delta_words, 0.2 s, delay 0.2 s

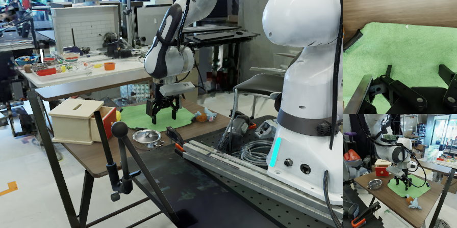R -32 528 1200, -1 100 1, -84 -1 -54, 89. Camera 531, 0 38 92, 100 1 0

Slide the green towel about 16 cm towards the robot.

R right 39 up 2 near 70 tipnear 1 cw 1 tipright 1
